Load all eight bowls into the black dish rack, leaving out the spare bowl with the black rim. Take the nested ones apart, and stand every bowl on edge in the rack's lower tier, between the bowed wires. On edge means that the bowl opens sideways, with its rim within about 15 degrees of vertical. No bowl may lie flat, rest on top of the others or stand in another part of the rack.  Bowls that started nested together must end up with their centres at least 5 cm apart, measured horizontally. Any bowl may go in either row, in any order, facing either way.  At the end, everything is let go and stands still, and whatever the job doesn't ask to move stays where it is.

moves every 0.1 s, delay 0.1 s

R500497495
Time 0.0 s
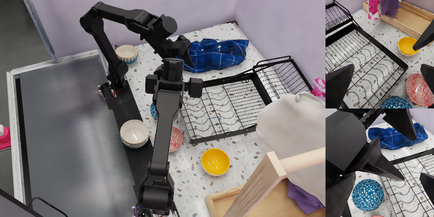C556 R516690407516559579599495484083 L525695415565563457445501417086

R500490481501501500500
R501479461502502500500
R501473441503504500500
R500474426502505500500
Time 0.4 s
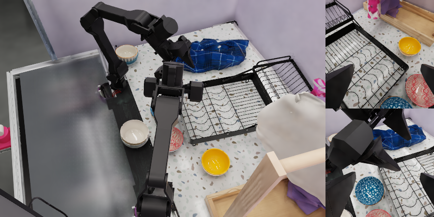C556 R515685397516557580598497483083 L526695415565563458445501416086

R497479416503505500500
R492486410503505500500
R489496411503505499500
R488505417502505499500
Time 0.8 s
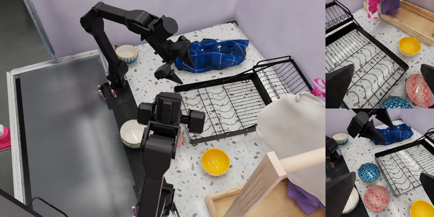C556 R511676363520553582597498477083 L526695415565563458445501416086

R489510429502505500500
R490513446501504500500
R493510467
R498505486
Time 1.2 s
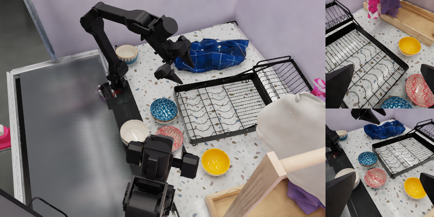C556 R506679337525549583596499472083 L526695415565563458445501416086

R500502496
hold
hold
hold
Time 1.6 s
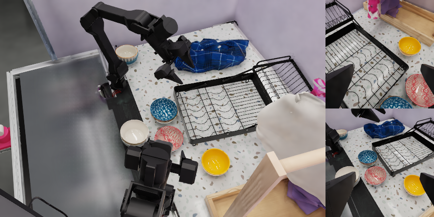C556 R506679335525549583596499472083 L526695415565563458445501416086

hold
L498502500
L493507498501503500500
L487516497502506500500
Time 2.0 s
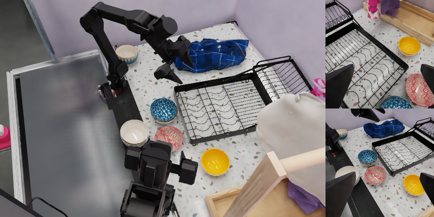C556 R506680335525549583596499472083 L525696415565563458445501417086

L479525495502510501500
L473533495503512501500
L469538495503513500500
L466544495503514500500
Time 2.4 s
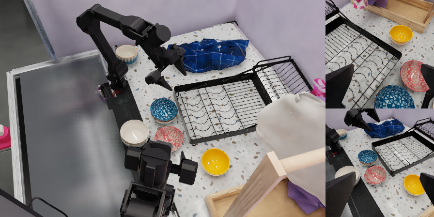C556 R506680335525549583596499472083 L516706414558565452434503425086

L465546496503515500500
L464547498503515500500
L465548499503515500500
L467546499502515500500
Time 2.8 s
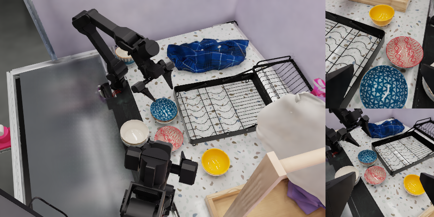C556 R506680335525549583596499472083 L502724413548567443420506440086

L471541500501513499500
L476535501501510499500
L482527501501508500500
L489516501501505500500
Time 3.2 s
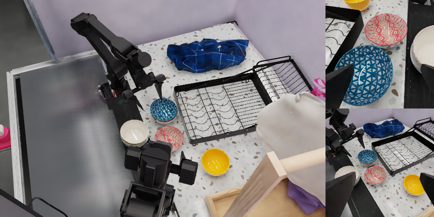C556 R506680335525549583596499472083 L491739414538568437411507454086

L496506500
hold
hold
hold
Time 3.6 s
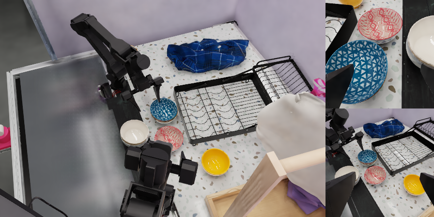C556 R506680335525549583596499472083 L489742414536568436410508457086

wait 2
L501501498500500500460
L502502496500500500460
L503503496500500500460
L503503496501500501472
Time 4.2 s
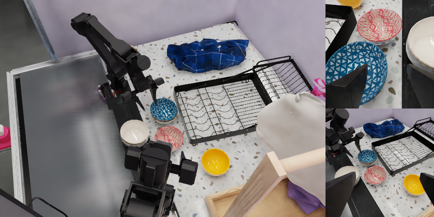C556 R506680335525549583596499472083 L489742413536568436410508458039

L503503496501499501494
L503502496
L504504494
L505506492
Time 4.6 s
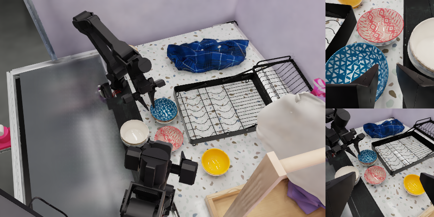C556 R506680335525549583596499471083 L490744411536569437410508457022

L505508491
L505509492
L504511496
L502513499
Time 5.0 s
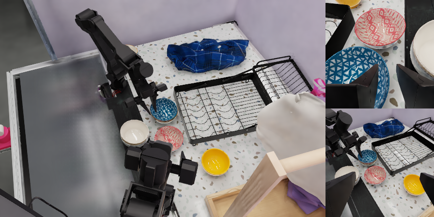C556 R506680335525549583596499471083 L492746408536569437410508457022

L501512501
L501509501
L500508501
L500508501
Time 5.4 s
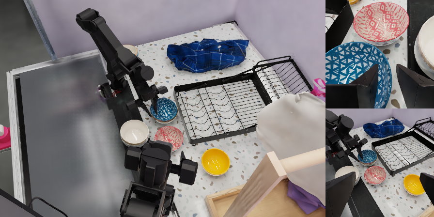C556 R506680335525549583596499471083 L493750408536569437410507457022

L500505501501500500477
L500502500501500500477
L500500500500500500490
hold
